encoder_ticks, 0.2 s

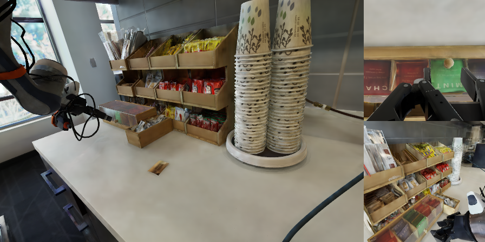R joints -33 13 65 -138 -108 146 123, 525 274 79, 74 -1 -67, 1 100 0, 47. Camera 208 -504 329, 66 65 -38, 66 -75 -12
1668,2198,2788,483,825,3707,3452,47

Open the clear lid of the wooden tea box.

1712,2284,2752,522,790,3656,3441,40
